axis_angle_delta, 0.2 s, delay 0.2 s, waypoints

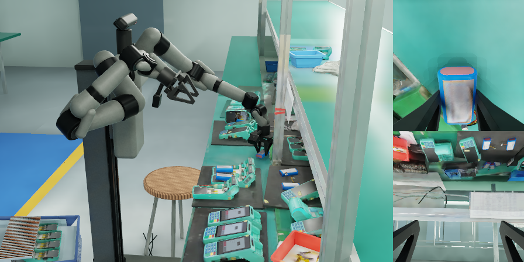R 280 -261 400, 80 -3 -60, 3 100 -1, 89. L 540 200 20, 0 0 -100, -87 49 0, 36. Camera 448 -1751 828, -10 93 -34, 99 10 0

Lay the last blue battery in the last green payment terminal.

right position: 0.0 0.1 0.2; rotation: -0.30 -0.59 -0.75 0.1
left position: -1.9 -1.2 7.0; rotation: 0.80 0.42 -0.43 1.1; gripper: 2.4
